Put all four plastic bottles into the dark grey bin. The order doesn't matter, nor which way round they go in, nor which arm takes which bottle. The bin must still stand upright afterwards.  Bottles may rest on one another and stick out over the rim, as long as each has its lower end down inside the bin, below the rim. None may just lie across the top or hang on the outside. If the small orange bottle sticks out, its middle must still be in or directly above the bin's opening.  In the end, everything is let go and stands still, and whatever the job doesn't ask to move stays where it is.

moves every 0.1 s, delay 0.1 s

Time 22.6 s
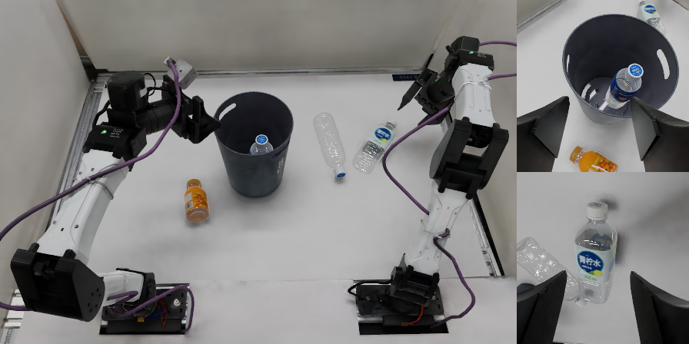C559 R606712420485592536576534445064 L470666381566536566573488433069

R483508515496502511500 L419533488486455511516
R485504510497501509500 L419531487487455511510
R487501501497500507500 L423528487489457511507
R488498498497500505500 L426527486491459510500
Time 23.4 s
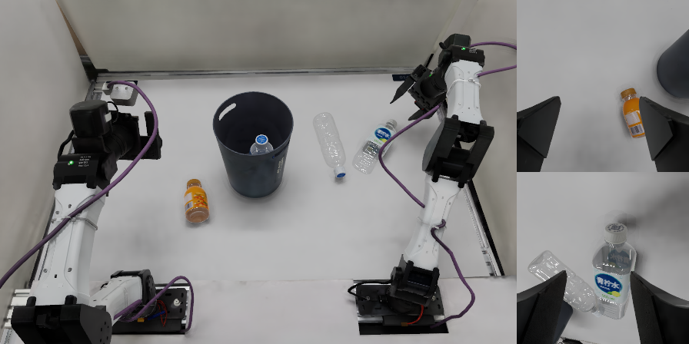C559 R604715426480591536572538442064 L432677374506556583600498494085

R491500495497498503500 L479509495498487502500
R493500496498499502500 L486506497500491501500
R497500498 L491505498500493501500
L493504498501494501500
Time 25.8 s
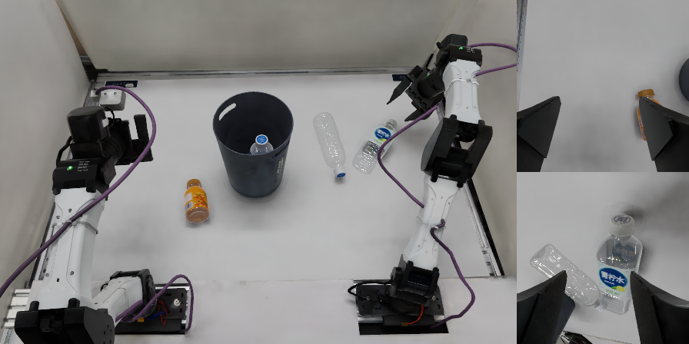C559 R601714425477591534572539442064 L427679373494557582600500507085

hold
R503506498496501497500
R505511497493502493500
R506517505494502489500
R504529512493501486500
R499549514491500487500
R496561513489500488500
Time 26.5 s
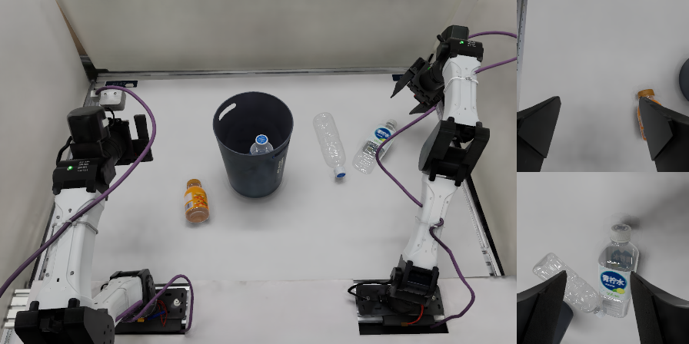C559 R603712430489592537575532443064 L427679373494557582600500507085

R496564502488500492500
R500558499491501494500
R502549497493501496500
R503540497495501497500
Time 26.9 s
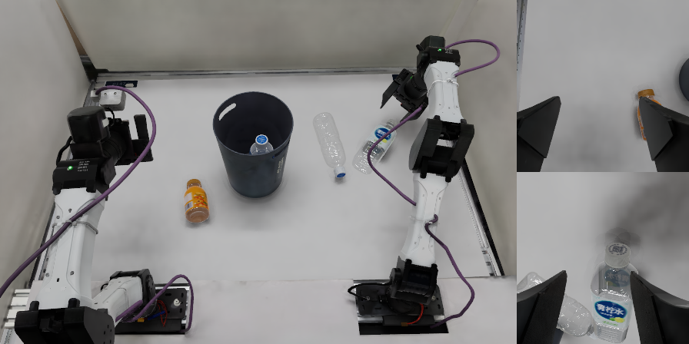C559 R601729428492596526577522440064 L427679373494557582600500507085

R502524502
R501521502
R500518499
R500514498499500498500
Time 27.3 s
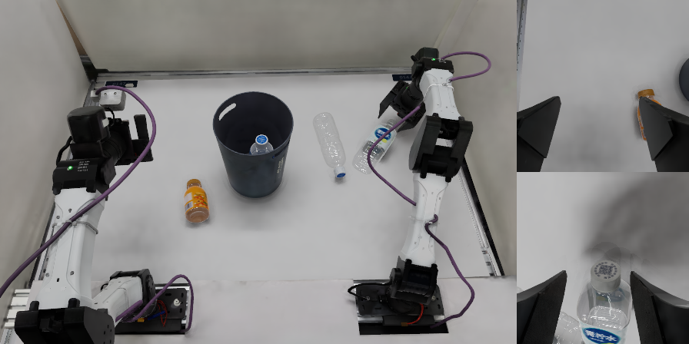C559 R601736428493597525577521440064 L427679373494557582600500507085

R500506499
hold
hold
hold
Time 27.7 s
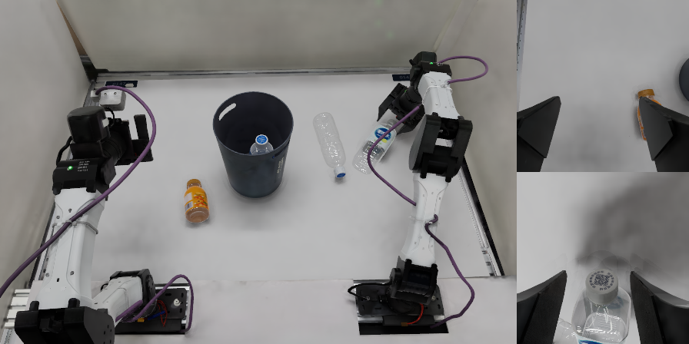C559 R601737428494597525577521440064 L427679373494557582600500507085

hold
R499501498
R498501499
R498502499
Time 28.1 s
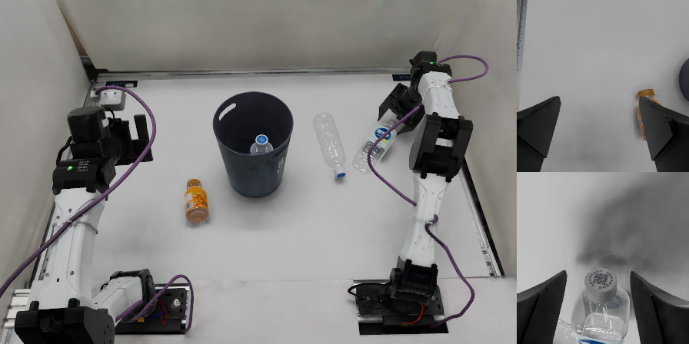C559 R601737428495597525577519440064 L427679373494557582600500507085

R498502500
hold
hold
hold
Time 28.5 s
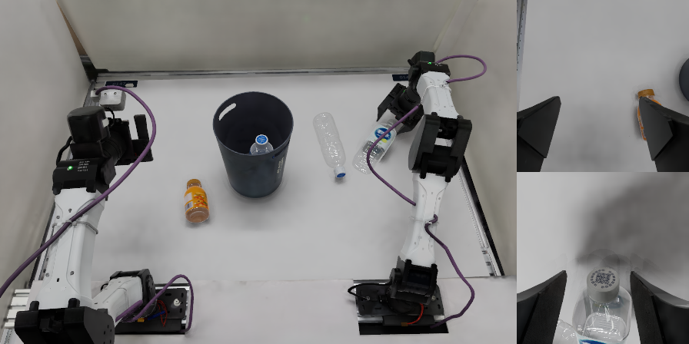C559 R601737428495597525578519440064 L427679373494557582600500507085

R501501500500500501460
R501501500500500501460
R501501500500500501460
R500501500500500501470
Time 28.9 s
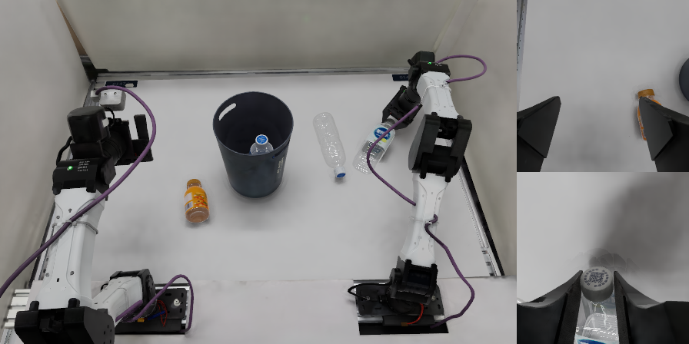C559 R601737428495597525578519440030 L427679373494557582600500507085

R500501500500500501470
R501501500500500501471
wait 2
R500497499
R499494499
R498485499502497499490
R496477500503495499490
R491460499507489498490
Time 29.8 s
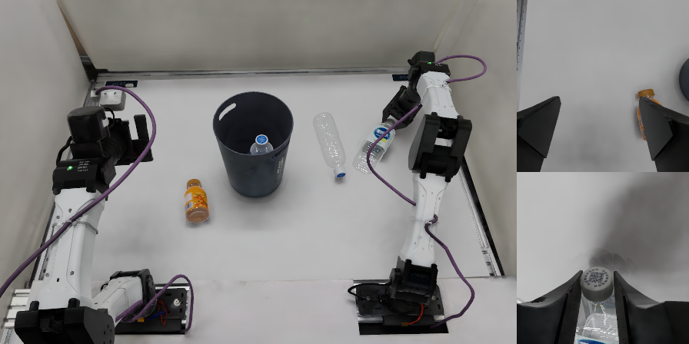C559 R601737428495597525578519440030 L427679373494557582600500507085

R487444499511483497490
R475428497516476495490
R463421493518470494490
R452423490520467493490
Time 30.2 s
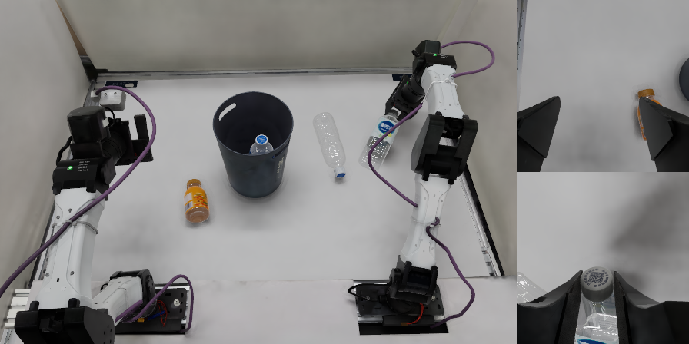C559 R598720427495594535586522455030 L427679373494557582600501507085

R448427492522466492490
R447433492524468491490
R448435493525470491490
R448434494527471491490
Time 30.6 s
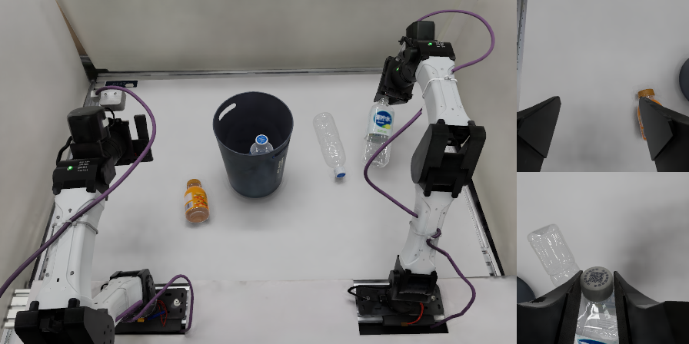C559 R582697423488585551597521487030 L427679373494557582600501507085

R448432495530472490490
R448432494531473489490
R447433494533473488490
R447432495534475488490
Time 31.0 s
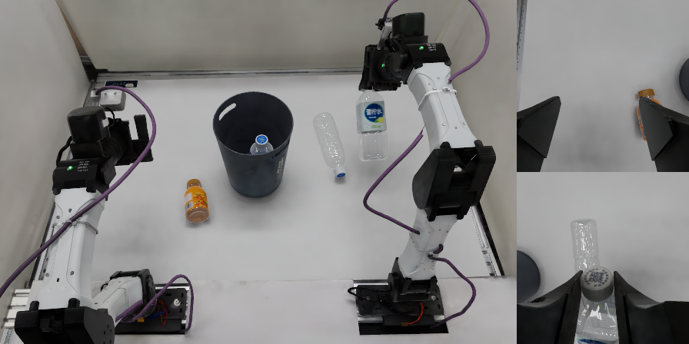C559 R565677417479570568598512517030 L427679373494557582600501507085

R449433495536476487490
R450433495537479487490
R451432494538481486490
R452429494540484487490
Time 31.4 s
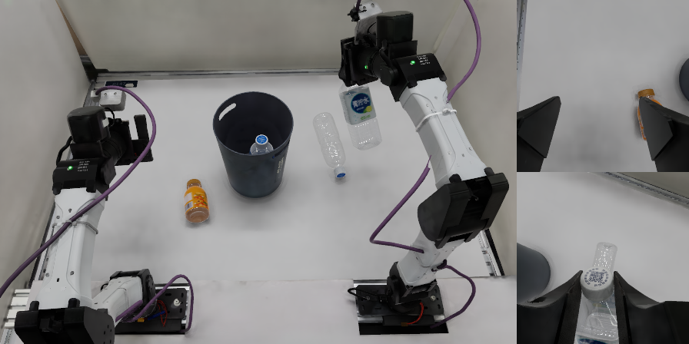C559 R548659411466549580590494542030 L427679373494557582600501507085

R452427493541486489490
R451426491542489493490
R451424490542491497490
R448426487540494504490
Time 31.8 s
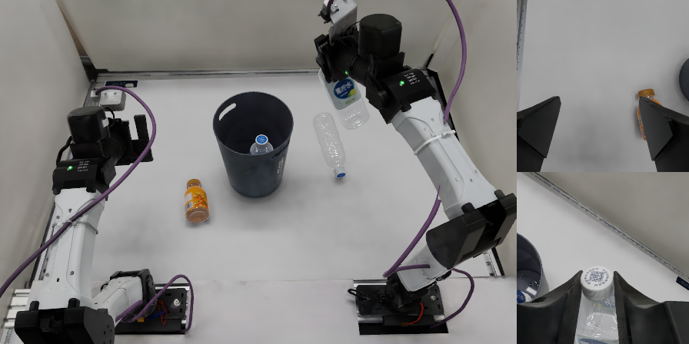C559 R532640405454523586581472551030 L427679373494557582600501507085

R447427484537496510490
R446439482530497517490
R447449480524497523490
R456465483516497525490
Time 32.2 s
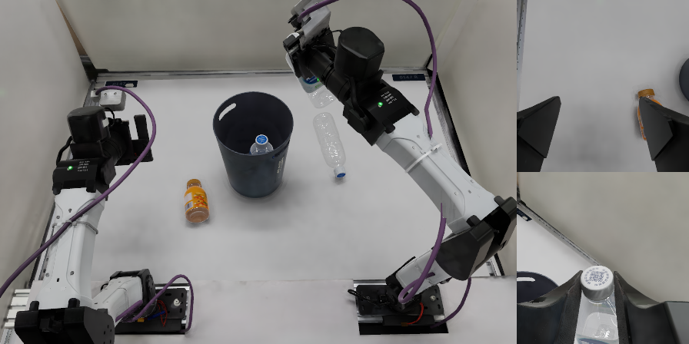C559 R513625397445494583579466550030 L427679373494557582600501507085

R463476486509498526490
R474485493505499522490
R480491497502499518490
R487497502501500512490
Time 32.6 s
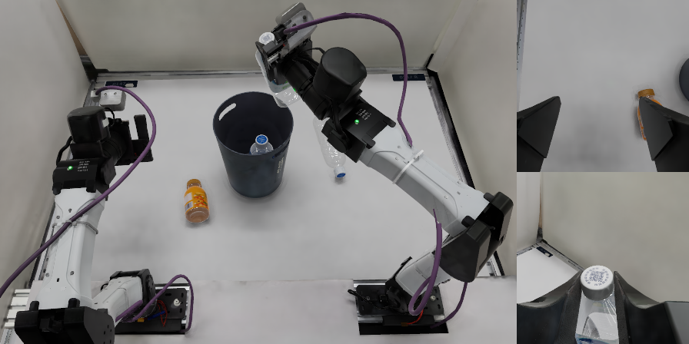C559 R503620392444479580583478552030 L427679373494557582600501507085

R491502505500501508490
R492504507500501504490
R492506507
R491507507
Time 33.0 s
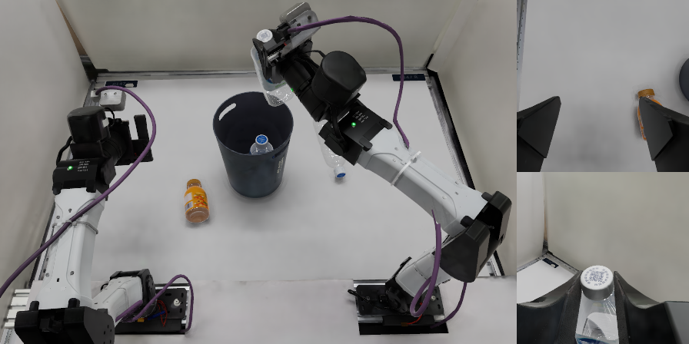C559 R503619391446476580584482551030 L427679373494557582600501507085

R491507506
R492507506
R495504503
hold
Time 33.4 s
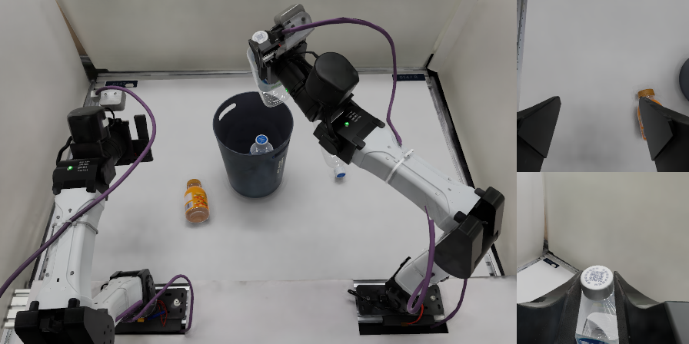C559 R501621393446476581584482551030 L427679373494557582600501507085

R501498499
R501498499
hold
hold
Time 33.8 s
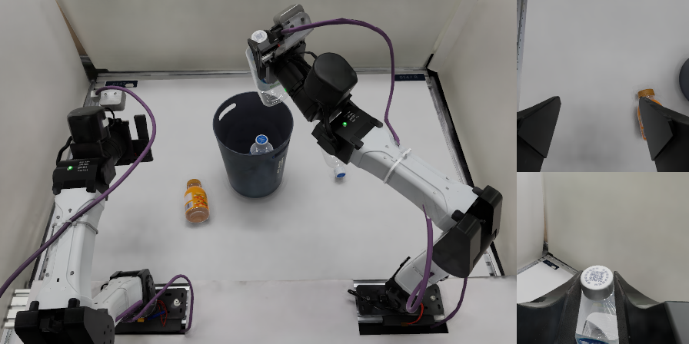C559 R501620393446475581584483551030 L427679373494557582600501507085

R497499499498498507490
R494498499496497514490
R486508500494495519490
R480518502492493521490
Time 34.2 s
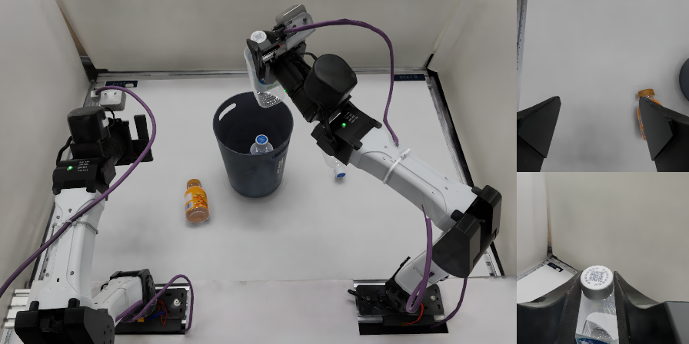C559 R500620393447472580584492553030 L427679373494557582600501507085

R475536507490492518490
R474548510489492514490
R478553511490493508490
R480552510492493505490
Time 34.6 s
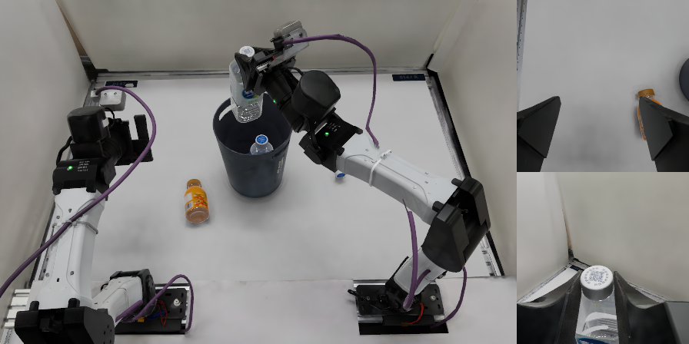C559 R493635395446475580581509557030 L427679373494557582600501507085

R483550508494494501490
R485550508495494498490
R486553508495494495490
R487555508494494493490
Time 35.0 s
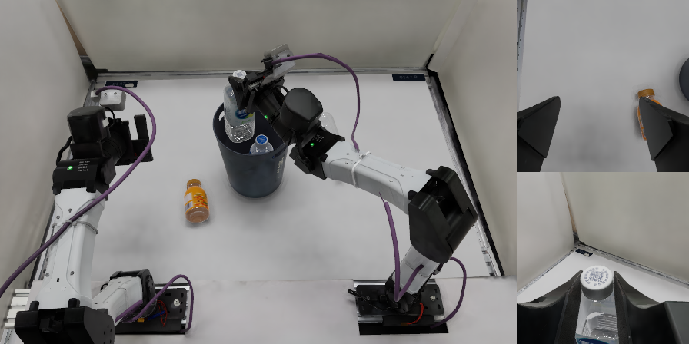C559 R489653398443483580580512559030 L427679373494557582600501507085

R489552507494495492490
R491549505493495493490
R494538503494496494490
R495530502494497496490
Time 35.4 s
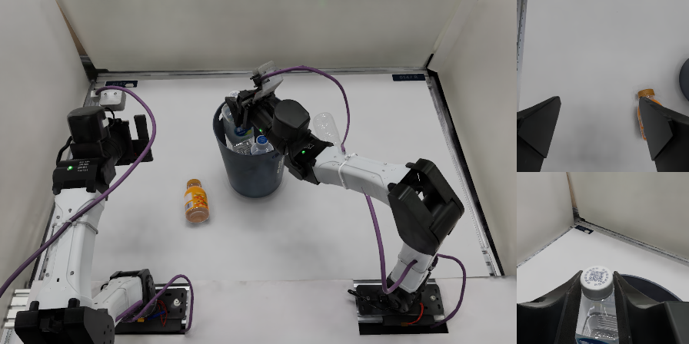C559 R485669398439494579578510561030 L427679373494557582600501507085

R497523501495497497490
R498521501495498497490
R499520501495498497490
R498519501496498497490
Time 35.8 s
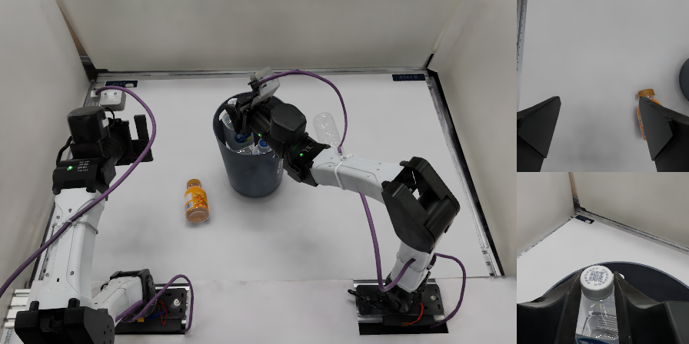C559 R485673398438497579578512562030 L427679373494557582600501507085

R499516501496498497490
R499514501497498497490
R500511501498499497490
R500510501498499497490
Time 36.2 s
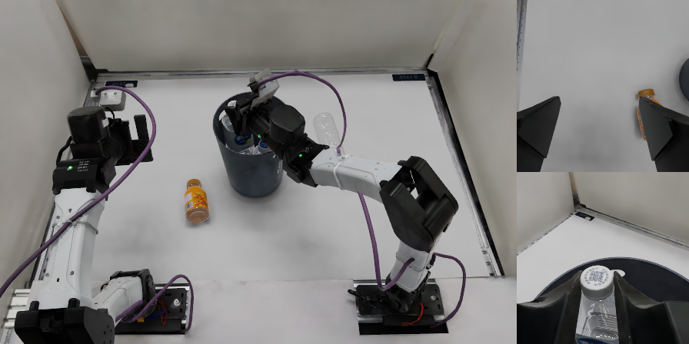C559 R485675398438498579578512562030 L427679373494557582600501507085

R500510502498499497490
R501510503498499497490
R500509502498499497490
R500508501498499498490
R501504501
hold
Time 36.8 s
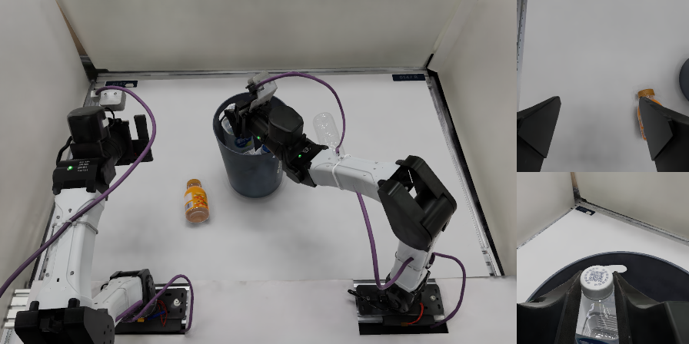C559 R484677398437501578577512563030 L427679373494557582600501507085

R501499501
R501498501
R501498501
R501498501
R501498500
R500498500
R500498500
R500498500
hold
R500498500
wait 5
R500498500500500500519
R500498500500500500519
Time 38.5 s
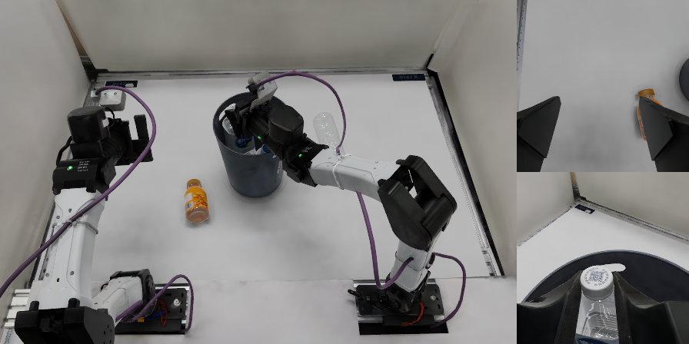C559 R485678398437502578577511562030 L427679373494557582600501507085

R500498500500500500519
hold
hold
hold
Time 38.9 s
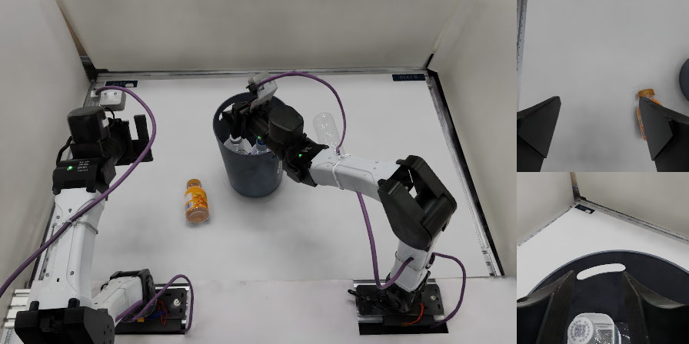C559 R485678398437502578577511562048 L427679373494557582600501507085

hold
hold
hold
R500493501502500501500
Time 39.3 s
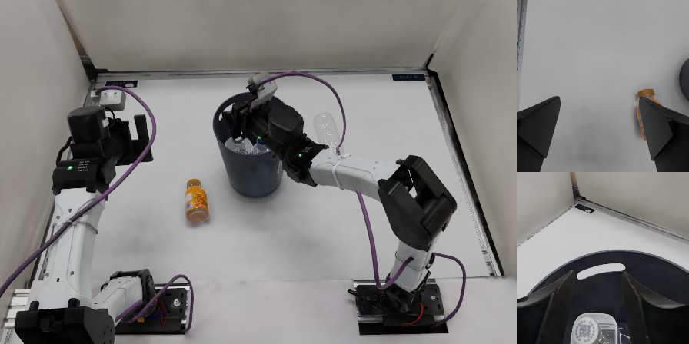C559 R485678398437502578577511562048 L427679373494557582600501507085

R501487501504500502500
R502479502506500503500 L506500499498505503500
R503472502507501504500 L512500497496511507500
R506465501506501504500 L525496497495520511500
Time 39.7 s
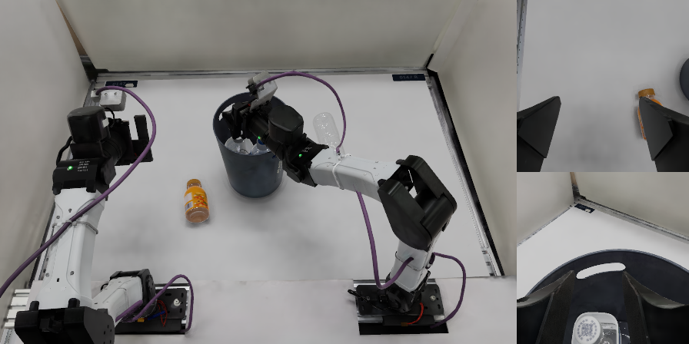C559 R485678399437502578577511562048 L427680372495558581600502505085

R508459499505501503500 L536490498495528514500
R531457492500504501500 L548480500497535516500
R553460485495507499500 L555476500498540517500
R575475477490510496500 L560476498499543517494
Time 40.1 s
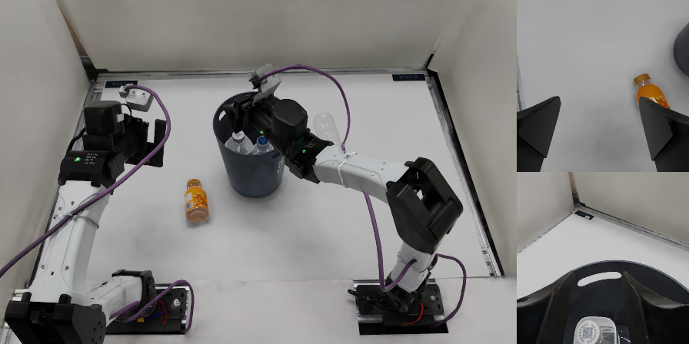C559 R490668398439500579579512561048 L440677373510562578595516475085

R587496471485511494500 L562479497499544518494
R589522468480512491510 L562481495500544518493
R586539469477513489510 L563480494501544517500
R584545469476514489517 L564480493502544517495
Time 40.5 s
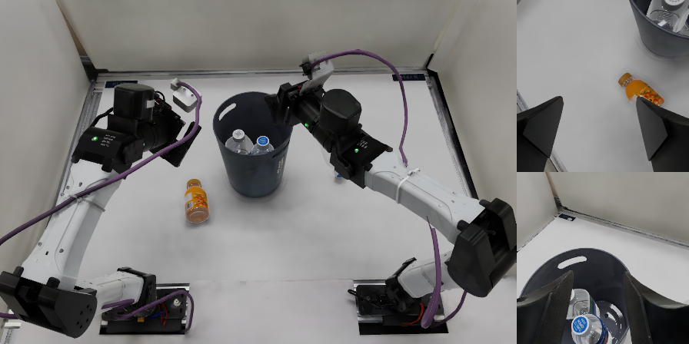C559 R518658390450507586586515549057 L459671373531566568572530438078

R583544468477514490510 L565480492504544516500
R584542466478515491517 L568481491505543516495
R583541465479516491510 L570483491506542515500
R581542463479517492517 L573485491508540514500
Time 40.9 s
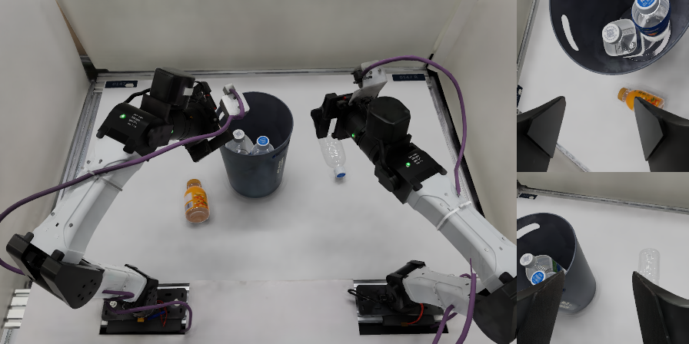C559 R546662382468523592594516529076 L480665372546570554534542416072

R579543463479518492510 L575488491510539513500
R578543463479519493508 L577493491511537513495
R577542463480520493500 L580496492512536512495
R575540463481521492500 L580506496513533513494
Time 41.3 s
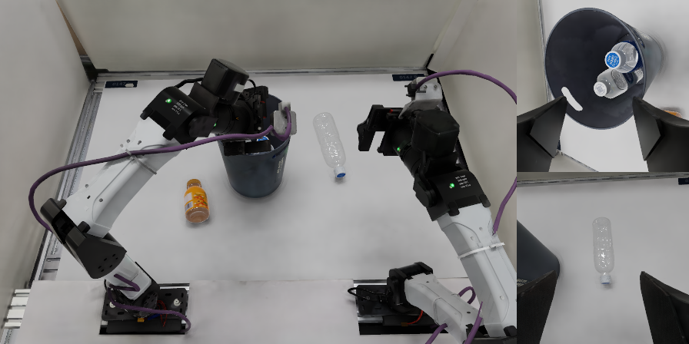C559 R573666372492535593599514503085 L505663371556572541495552415068

R572538463481522492500 L579515499514530514500
R568535464482522493500 L574529505514527516500
R566532466483522494500 L571537512515526517500
R557527470485519495500 L564546518516525517500
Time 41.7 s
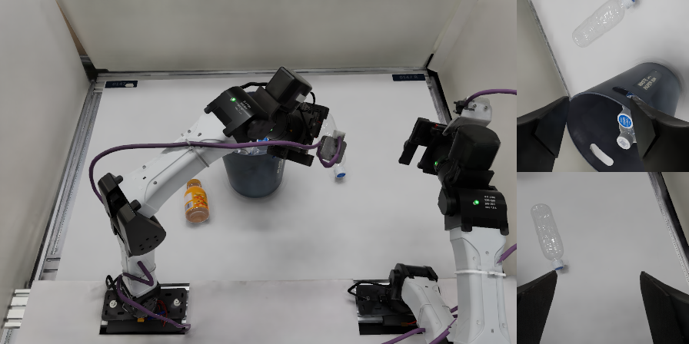C559 R598671361522545587596507472085 L531672371556576532463557427066

R548524475487516496500 L559550522517526516500
R532520482489510498500 L553553523518528514500
R523516488491507499500 L551550524520530511500
R512514494493502500500 L546548523520530509500
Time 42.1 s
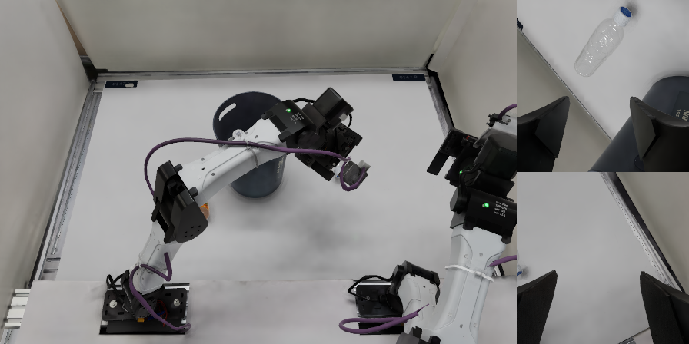C559 R612675354539550577589502453085 L545693377548583527435555447066

R505512498495499500500 L542548521519530508500
R500509501496498500500 L535546517516527507500
R499508502497497500500 L528546514513523507500
R499508502497498500500 L520538509509518505500
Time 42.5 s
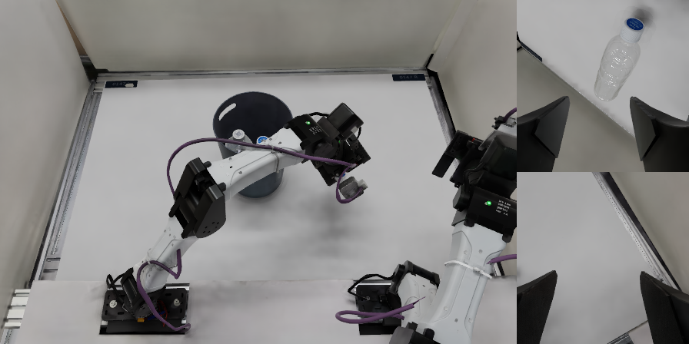C559 R613676353541552575588501452085 L555708383548584527420554473066

R500508501497498500500 L515529507506513503500
R499508501497498500500 L510516504504509501500
R499508501497499501500 L508508502502506500500
R499507501 L506506499500504500500
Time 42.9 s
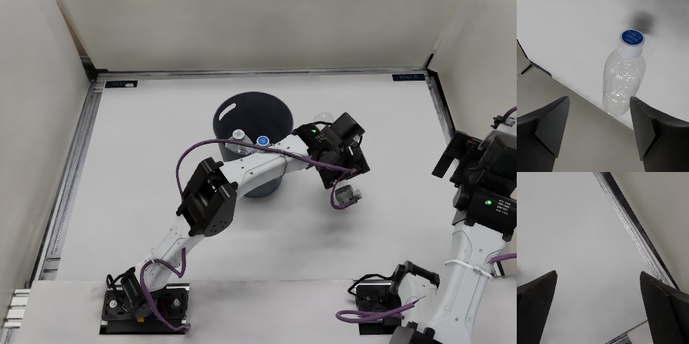C559 R613677353540553575588500453085 L558714384548584527416553485066

R499505500 L504506498
R499502500 L504507498
L503506498
L503505498
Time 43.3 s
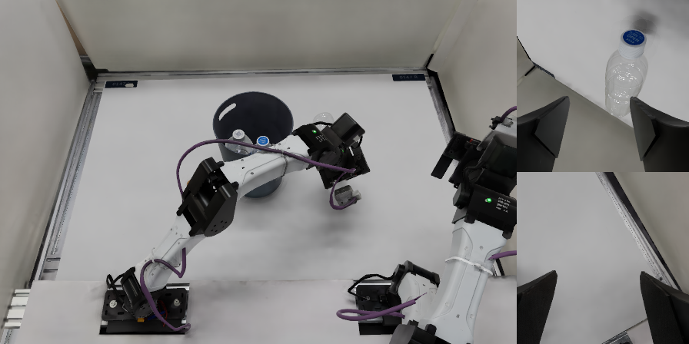C559 R613678353540554574588500453085 L558715384548584526416552486066

L503501499
L503498499
L502497500
L501496500
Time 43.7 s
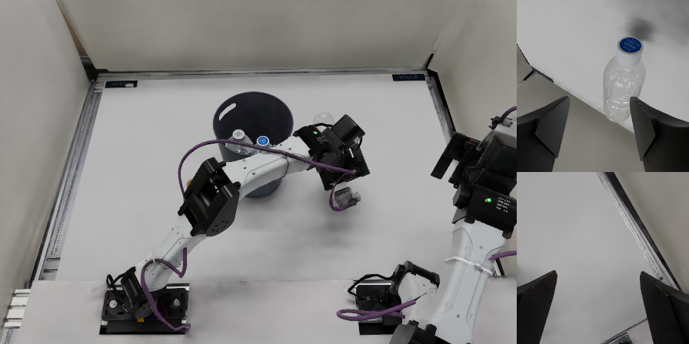C559 R613678353539555574588500453085 L558717384548584524416552486066

L501496501
L501496501
L501496501
hold
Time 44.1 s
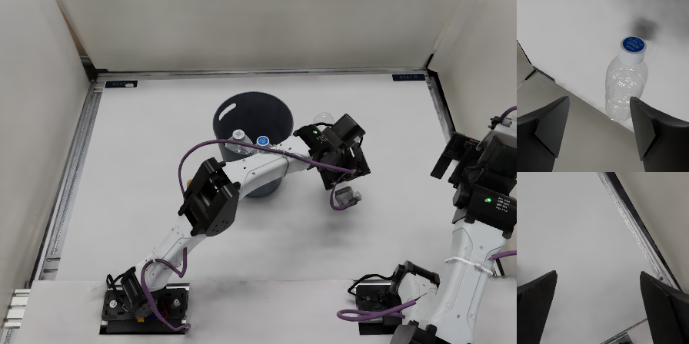C559 R613678353539555574589500454085 L559715384549584525416553486066

L498502500
L498502499
L498502499
L498502499
L498502499
L498502499
L499502499
L498502499
L498502500
L498502500
L499502500
L499501499
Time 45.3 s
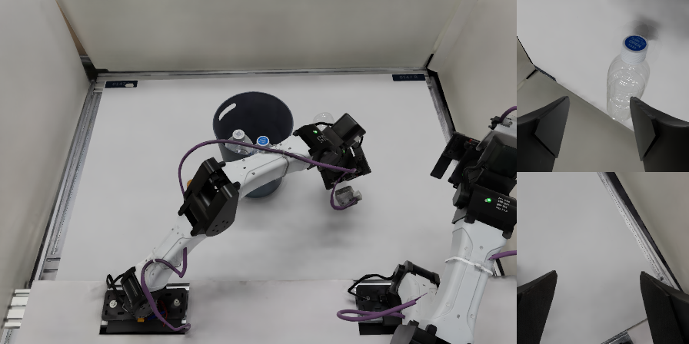C559 R613678353539555574589500453085 L559715384549584524416553486066

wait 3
L500498501
hold
L497502504504497503500
L494506507508494507500
L499515507512492510500
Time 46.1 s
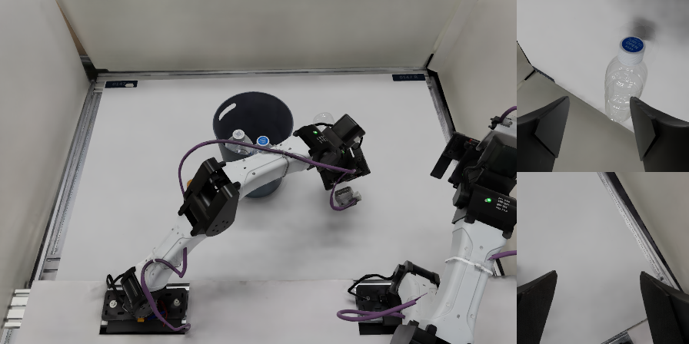C559 R613678353539555574589500453085 L558716385547584526416552486066

L505524506515492512500
L510537501513494512500
L512542500511495510500
L507534503508495506500
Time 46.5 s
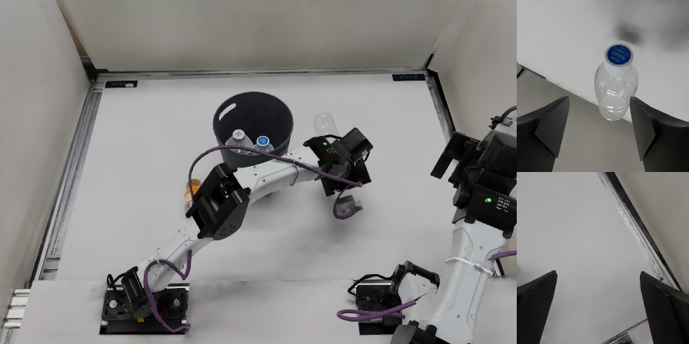C559 R613678353539554574589500453085 L559727383535587535409541488066

L504523508507495502500
L502515509506495499500
L501515507504496499500
L500517504503496500500
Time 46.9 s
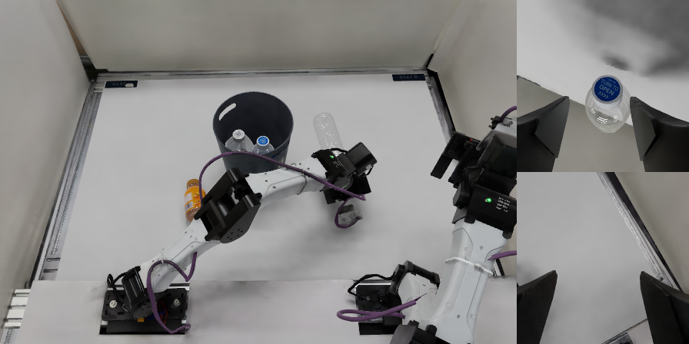C559 R613678353539554574589500453085 L559733384532587539409539488066

L500514503502497500500
L500512503502497500500
L499511502501497500500
L500509502501497500500
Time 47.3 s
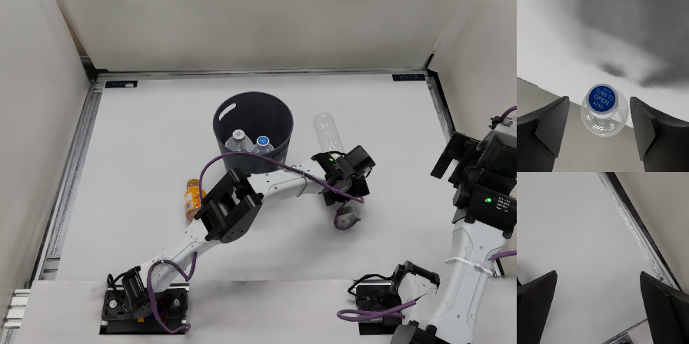C559 R613678353539554574589500453085 L559735384532586540409539488066

L500508502501497500500
L500508502501497500500
L500508502501497500500
L500508501
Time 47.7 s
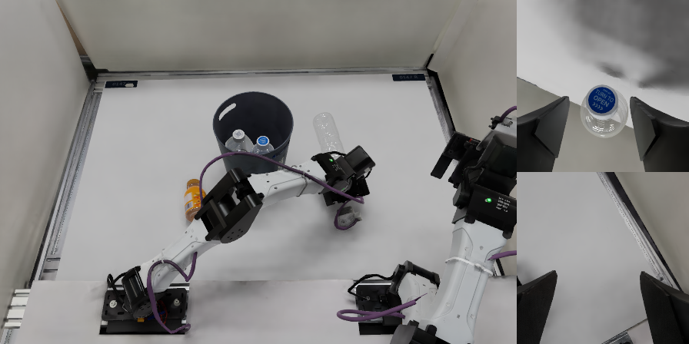C559 R613678353539554574589500453085 L560736385532586540409539487066

L500505501
hold
hold
L501498499
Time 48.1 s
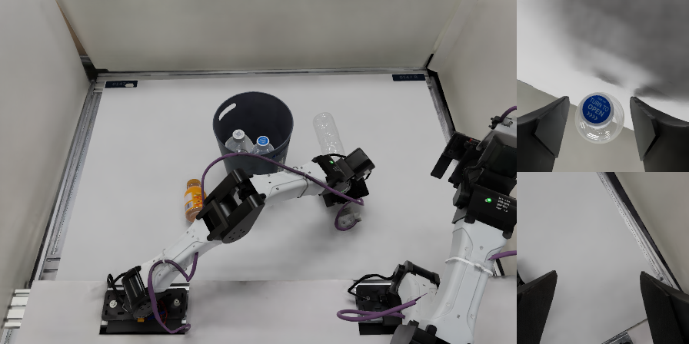C559 R613678353539554574589500453085 L559737385530586541409539486066

L501498499
hold
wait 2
L500499500500500500460
L500499500500500500460
